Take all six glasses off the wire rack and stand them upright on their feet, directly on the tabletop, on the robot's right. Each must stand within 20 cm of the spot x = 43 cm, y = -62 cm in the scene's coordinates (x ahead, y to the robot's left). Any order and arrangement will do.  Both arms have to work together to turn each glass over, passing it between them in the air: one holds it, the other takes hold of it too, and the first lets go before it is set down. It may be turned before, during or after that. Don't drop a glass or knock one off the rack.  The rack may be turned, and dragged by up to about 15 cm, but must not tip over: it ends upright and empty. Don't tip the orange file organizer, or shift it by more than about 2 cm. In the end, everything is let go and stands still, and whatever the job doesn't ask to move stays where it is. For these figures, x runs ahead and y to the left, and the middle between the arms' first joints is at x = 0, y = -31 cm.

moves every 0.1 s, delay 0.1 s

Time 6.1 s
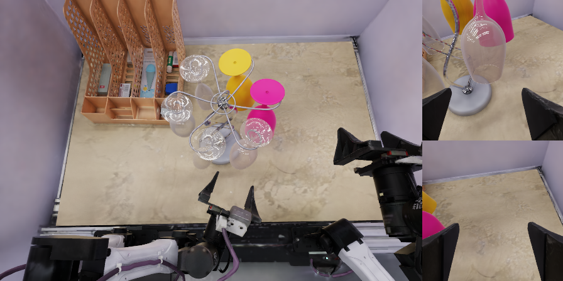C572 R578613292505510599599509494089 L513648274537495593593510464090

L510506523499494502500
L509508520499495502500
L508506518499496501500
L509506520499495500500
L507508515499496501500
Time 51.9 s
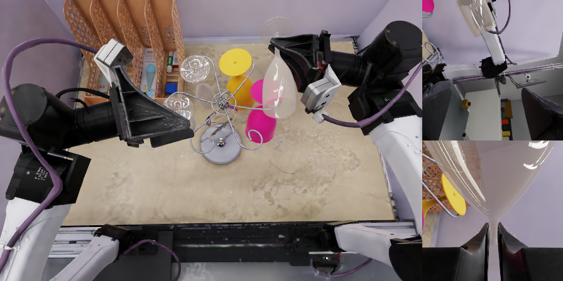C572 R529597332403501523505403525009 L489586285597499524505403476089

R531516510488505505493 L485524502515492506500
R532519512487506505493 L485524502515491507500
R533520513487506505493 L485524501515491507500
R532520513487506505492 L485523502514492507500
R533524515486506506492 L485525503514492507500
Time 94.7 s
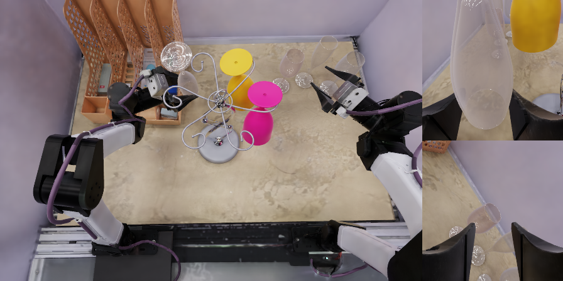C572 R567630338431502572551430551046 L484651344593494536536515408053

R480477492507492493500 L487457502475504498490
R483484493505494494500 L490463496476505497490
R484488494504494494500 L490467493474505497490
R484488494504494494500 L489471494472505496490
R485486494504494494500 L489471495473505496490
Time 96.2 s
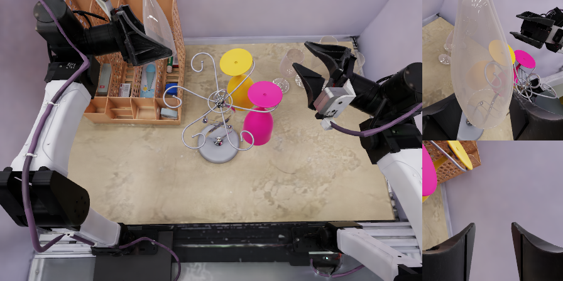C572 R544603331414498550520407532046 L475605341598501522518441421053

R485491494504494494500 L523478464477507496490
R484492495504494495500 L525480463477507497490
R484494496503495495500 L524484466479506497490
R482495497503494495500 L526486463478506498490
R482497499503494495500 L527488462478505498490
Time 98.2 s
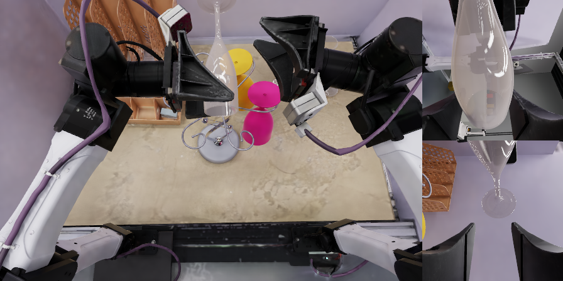C572 R517580322403497523502400498046 L507582294600499499499400490053

R488510505496498498500 L509506493492500502490
R489510506496498498500 L509504492493500502490
R490509506497498498500 L508504491493500501490
R491508506497498498500 L508504491494501501490
R494510506496499498500 L506505494495500501490
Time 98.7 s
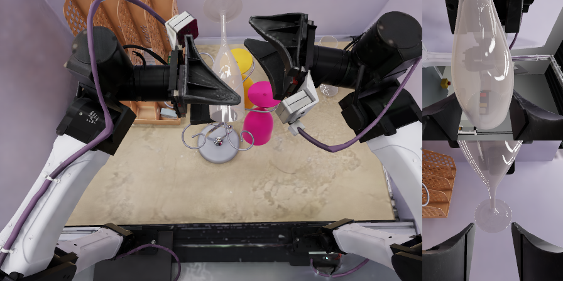C572 R513579323402498520502400497046 L509581292600499498499400497053

R496510505496499498500 L505505497497500501490
R498510505496500498500 L504507499
R498510505496500498500 L504507499
R498510505496500498500 L504507499
R498510505496500498500 L504507499
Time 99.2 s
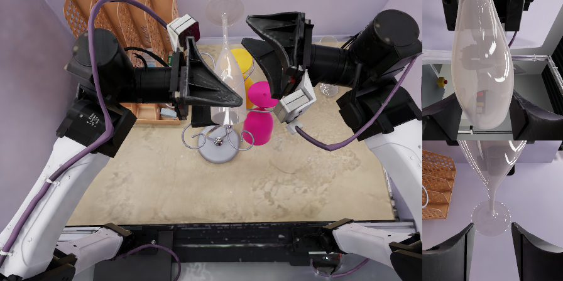C572 R512579323402498519502400497046 L509581291600499498499400499053

R498510504496500498500 L504506499
R499507503497500499500 L502504500
R500503501 L501502500
hold
hold
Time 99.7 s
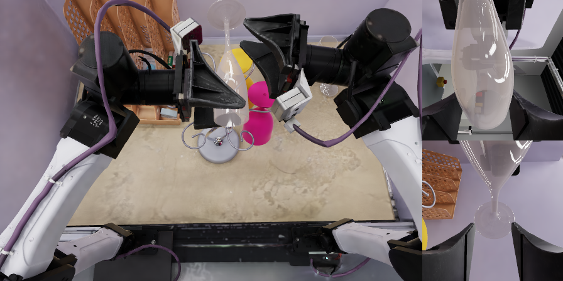C572 R511582324402500519500400501046 L510582291600500498500400501053

hold
hold
hold
R494499500499498500500
R488500501499495500500
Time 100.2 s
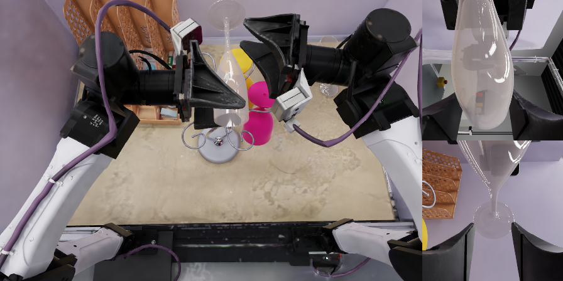C572 R511582324402500519500400501046 L510583291600500498500400501053

R483500502499494500500
R481504502498494500500
R483504502498495500500
R487502500498496500500
R490499499499496500500
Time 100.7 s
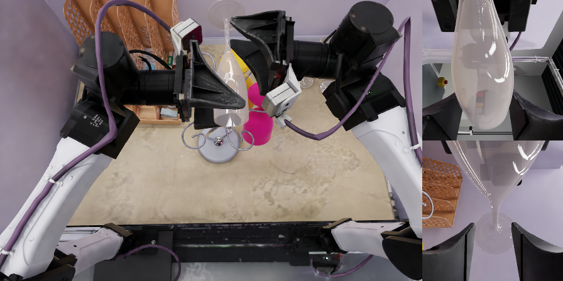C572 R505582325401500513500400501046 L510583291600500498500400500053

R491499499499497500500
R490500499499497500500
R492503500498498500500
R493504500
R495503501498498500500
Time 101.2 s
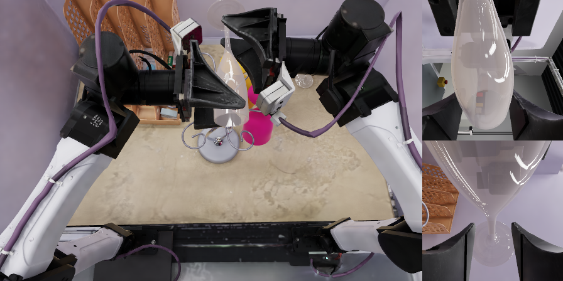C572 R502582325401500510500400500046 L510583291600500498500400500053

R496501500
R497501500
R498501500
R498501499
R498501499
R498501499
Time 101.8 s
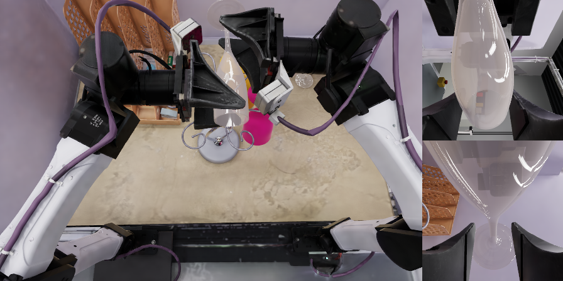C572 R502582325400500509500400501046 L510583291600500498500400500053

hold
hold
hold
hold
hold
R500499500501500500460
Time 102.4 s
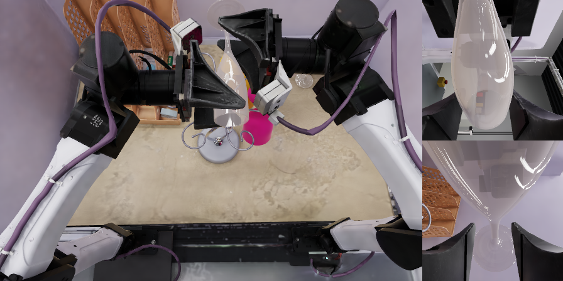C572 R501582325400500508500400502046 L510583291600500498500400500053

R500499500501500500460
R500499500501500500467
R500500500500500500492
R500500500500500500493
R500500500500500500493
L500500500500500500537
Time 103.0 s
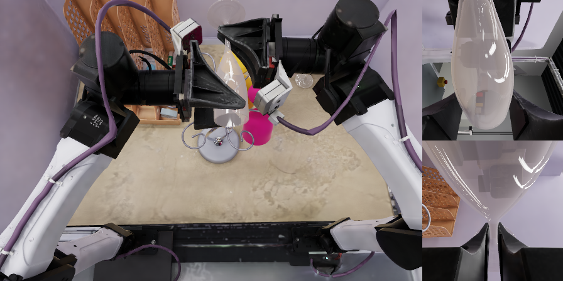C572 R501582325400500508500400502009 L510583291600500498500400501053

L500500500500500500537
L500500500500500500535
hold
hold
hold
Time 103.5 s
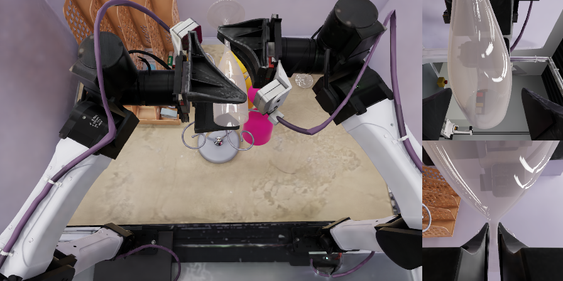C572 R501582325400500508500400502009 L510582291600500498500400500089

hold
R511499499 L499501501
R521499498 L497501501500499500500
R534502498499502500493 L496501501
R547506499497504500493 L495501501
R543504496497504501493 L495501501500498500500
R540507495494505502493 L495501501
R536514496491507503493 L494501502
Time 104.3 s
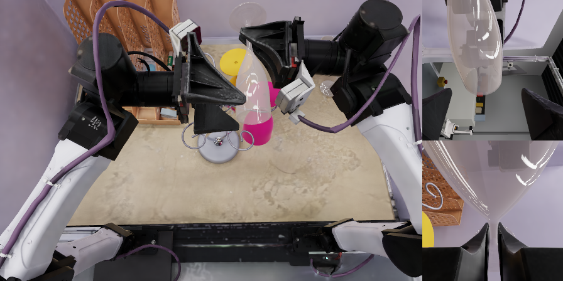C572 R512585327401501512500400507009 L510582290600500498500400500089

R535519500489508503493 L494501503
R538522504487511503493 L494501504500497500500
R538521506486512504493 L493502504500497500500
R533519504488511504493 L493502504500497500500
R534520505487512505493 L493501504500497500500
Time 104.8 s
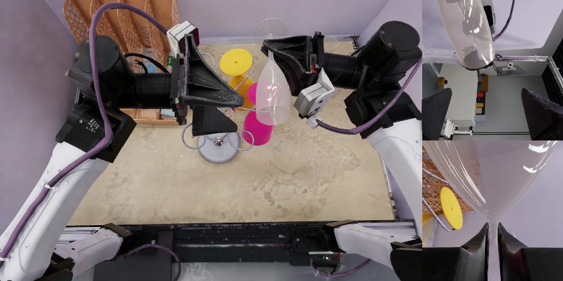C572 R524594328402502521503403523009 L509582289600500499500400500089

R536521506487513506493 L493501504500497500500
R533519505488512505493 L493501505
R535521507488514506493 L493502505
R536521508488514506493 L492502505500497500500
R533520506489513506493 L493502504
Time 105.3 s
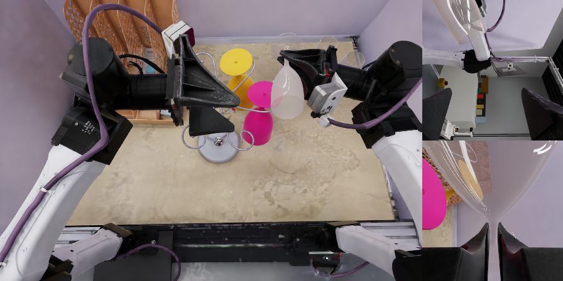C572 R535604330405502533512409539009 L508582289600500500500400500089

R535522508488514507493 L493501504500497500500
R535523508488515507493 L493500504
R532521506490514507493 L493501504
R534522507490515508493 L493502505499497500500
R535523507490515508493 L493503505499497500500
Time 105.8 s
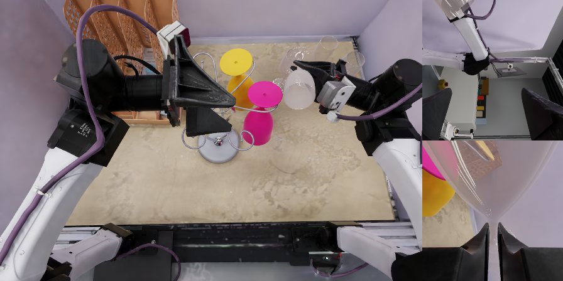C572 R546615333411503545524419553009 L506582289600500502500400499089

R532520506491514508493 L493502504499497500500
R534522507490515508493 L493501504500497500500
R534524508490515509493 L493501504500497500500
R531524507491514508493 L494502505499497500500
R534528508490515509493 L493503505499497501500
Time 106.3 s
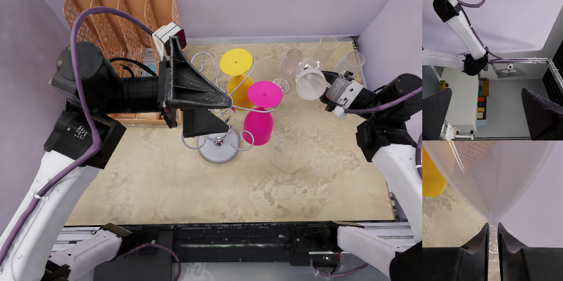C572 R557626336419503558541431560009 L505582289600499503499400499089

R534532510489515510493 L493502505499497500500
R532532510490514509493 L493502505499497500500
R534535510489515510493 L493502504499497500500
R535533510490515511493 L493502504
R533529508492514510493 L494502505
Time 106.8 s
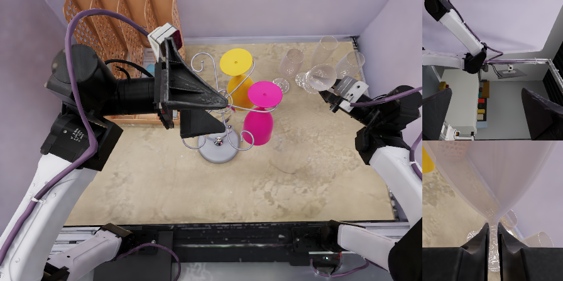C572 R566636338426504568554444563009 L504582289600499504499400498089

R534531509491515510493 L494502505499497500500
R535531508491516511493 L493502505499497500500
R532528507493515510493 L493502505499497500500
R535531507492515511493 L493501505499497500500
R535531507492515511493 L493502504499497500500
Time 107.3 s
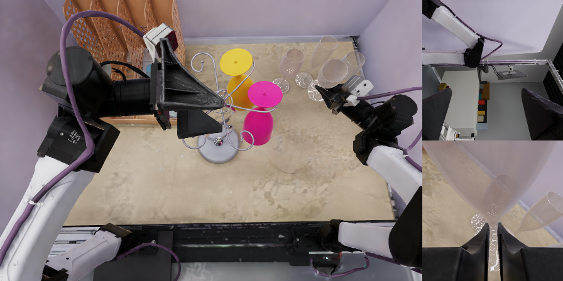C572 R576649342437507577569461561009 L502582289600499506499400498089

R533527506493515510493 L494502504499497501500
R534529505493515510493 L493503505499497501500
R535530505493516511493 L493502505499497500500
R533527504494515510493 L493503505498497501500
R535530504494515511493 L493503504498497501500
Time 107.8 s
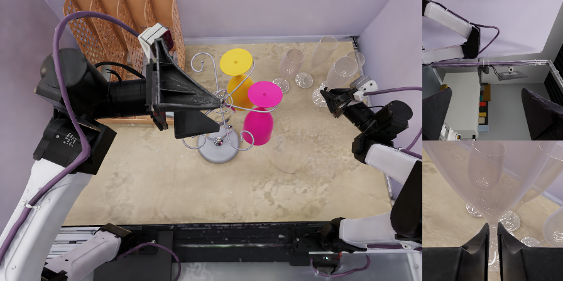C572 R586661345447510585582479553009 L501582289600499507499400497089

R535529504494515511493 L494503504498497500500
R534527504495514510493 L494504505498497501500
R531528503496513509493 L494504505497497501500
R526524503499511507493 L494503506498497501500
R522519504501510505493 L494503506498497501500
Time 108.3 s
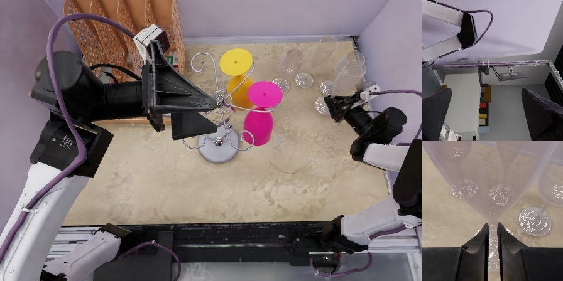C572 R596676346459515590591498542009 L500581289600499509499400496089

R519513503502508503493 L494504505498497501500
R516507503504507500493 L494504504497497501500
R514503503505505498493 L494505504497498501500
R512502502506504498493 L494505505497498501500
R511502502505504498493 L495506506497498501500
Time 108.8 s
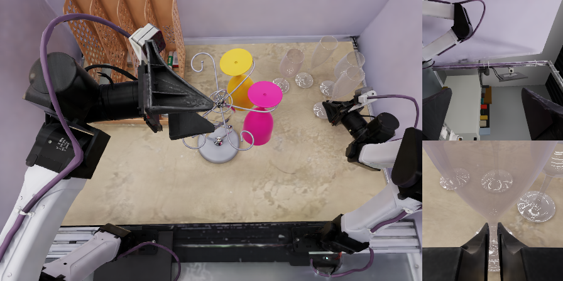C572 R599684347462516591593504537009 L499581288600498510499400495089

R511500502506504497493 L496506506497498501500
R511499502505504497493 L495506505497497501500
R511500501505503497493 L495505505497497501500
R510503501504503498493 L494505505497497501500
R510503500503503498493 L494504505497498501500
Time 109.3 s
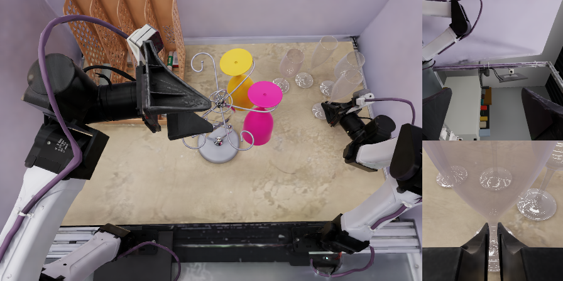C572 R599687347463514592593503537009 L498581288599498511499400495089

R510502499502503499493 L495506505497498501500
R509502498501503499493 L496506505496498501500
R509502498501503499493 L497506505496498501500
R509502498501503499493 L497505505497498501500
R509502498501503499493 L497505505497498501500
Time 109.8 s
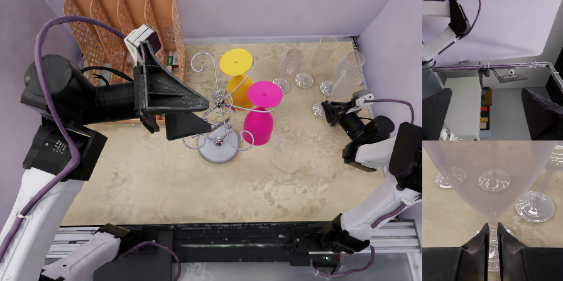C572 R599687348463513592593501537009 L498581289599498512499400495089

R508502498500503499493 L498505504497499501500
R506502498 L499504503
R502502498 L499502502
R500502498
R499502498
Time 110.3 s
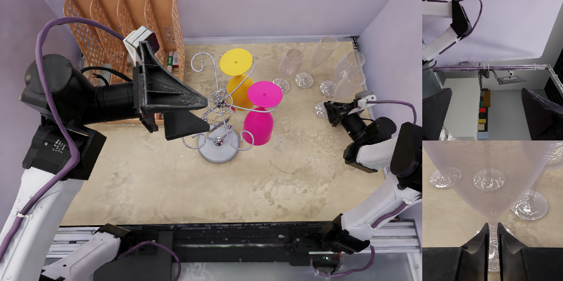C572 R601687348465512593594500535009 L497582290599499513500400497089

R499502498
R499502498
R499502498
R499502499
R499502499
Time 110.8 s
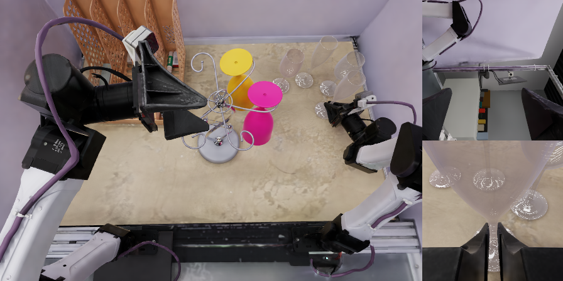C572 R601687347465512593594500535009 L497582290599499513500400497089

R499502499
R499502499
R499502499
R499501499
R499502499
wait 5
R499501499499500501539
R499500499499500501539
R499498500500500501533
R501490505504500499500
